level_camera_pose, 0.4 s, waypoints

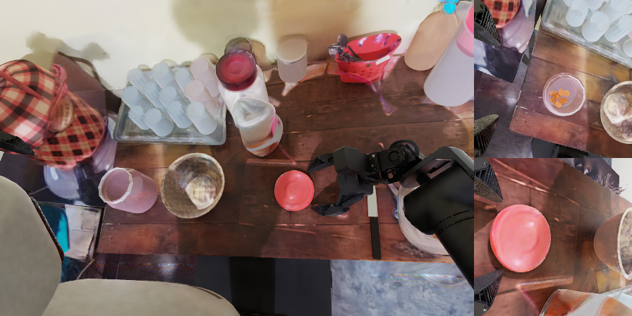R 16 711 170, -74 68 0, 0 0 100, 92. L -607 464 188, 17 99 4, 25 0 -97, 92. Camera 716, -23 91 36, 97 24 0
R504678292426568500500500600092 L348616297517599504525500403092

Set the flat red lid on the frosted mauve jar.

R499680293426567500500500600092
